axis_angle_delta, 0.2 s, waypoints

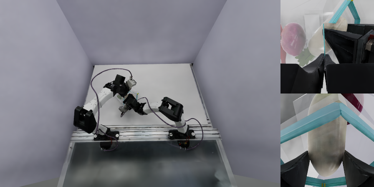R 319 112 73, 69 49 -52, 33 43 84, 54. L 313 144 144, 40 -36 -84, -76 -64 -9, 2. Camera -152 13 951, 50 1 -87, -1 -100 -2

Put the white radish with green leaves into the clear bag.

right position: 0.0 0.0 0.0; gripper: 5.3
left position: 0.2 0.1 0.1; rotation: -0.05 -0.96 0.28 0.6; gripper: 0.0
